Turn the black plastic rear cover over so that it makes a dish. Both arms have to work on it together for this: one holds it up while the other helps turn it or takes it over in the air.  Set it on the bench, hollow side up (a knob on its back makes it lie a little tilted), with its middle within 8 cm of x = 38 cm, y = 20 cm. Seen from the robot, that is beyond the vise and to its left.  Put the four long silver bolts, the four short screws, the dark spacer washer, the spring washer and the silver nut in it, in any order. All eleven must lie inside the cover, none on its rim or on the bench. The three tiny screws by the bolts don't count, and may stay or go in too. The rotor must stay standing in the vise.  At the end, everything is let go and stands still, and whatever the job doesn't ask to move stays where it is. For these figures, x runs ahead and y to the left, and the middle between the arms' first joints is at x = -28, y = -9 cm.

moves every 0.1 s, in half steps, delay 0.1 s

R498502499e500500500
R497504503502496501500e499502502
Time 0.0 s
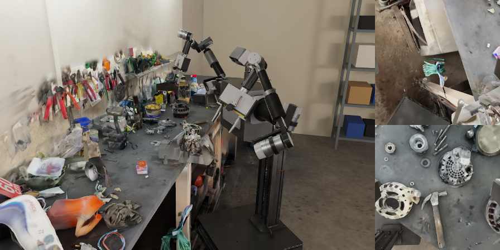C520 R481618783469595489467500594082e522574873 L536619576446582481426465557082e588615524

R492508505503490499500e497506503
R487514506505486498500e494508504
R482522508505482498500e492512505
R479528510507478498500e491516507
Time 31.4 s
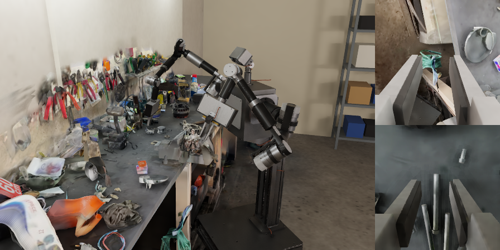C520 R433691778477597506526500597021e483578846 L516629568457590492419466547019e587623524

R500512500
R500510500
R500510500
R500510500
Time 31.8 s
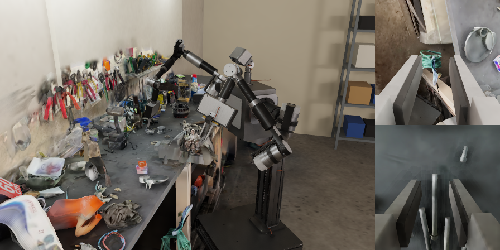C520 R433694778477597506526500596021e482579846 L516629568457590492419466547019e587623524

R502508501
R502506501
R500506500
R500508500
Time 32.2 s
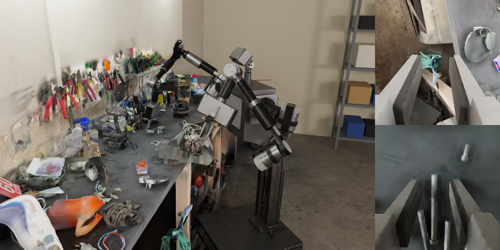C520 R434695778477597506526500596021e481580846 L516629568457590492419466547019e587623524

R500506500
R500504500
R500504500
R500506500
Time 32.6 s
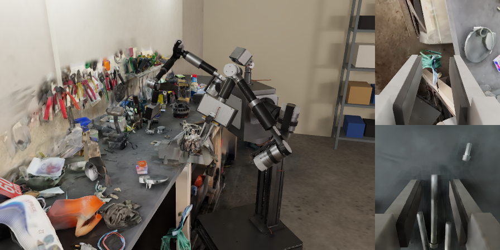C520 R434696778477597506526500596021e481580845 L516629568457590492419466547019e587623524

R500506500
R500504500
R500504500
R500506500
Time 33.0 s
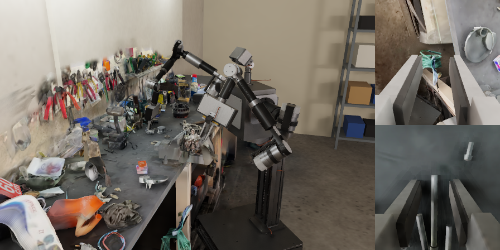C520 R433697778477597506526500596021e480580845 L516629568457590492419466547019e587623524

R499506502
R499504502
hold
R500500500
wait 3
R500502500500500500480
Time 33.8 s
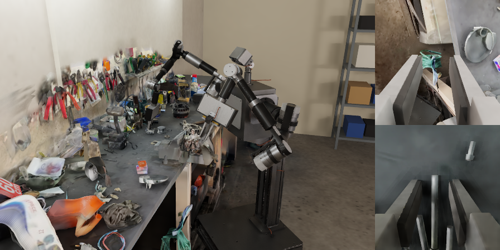C520 R433698778477597506526500597020e480581845 L516629568457590492419466547019e587623524

R500502500500500500480
R501502504
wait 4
R500476500
R500452500
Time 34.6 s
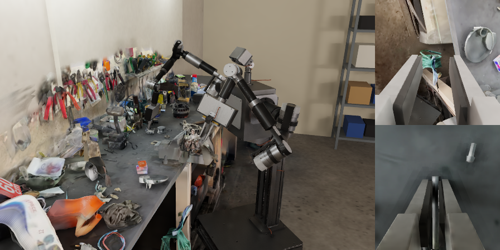C520 R433697778477597506526500597004e481580845 L516629568457590492419466547019e587623524

R502424482499486504497
R507404464498470506497
R513406441495466507497
R517416425495466509497
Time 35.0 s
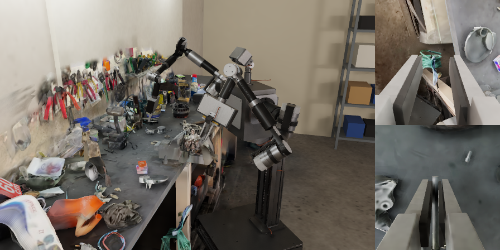C520 R435682773474597502512501599004e485576847 L516629568457590492419466547019e587623524

R520426416497466508497
R522432410497466508497
R523436408497464508497
R523438408497464508497
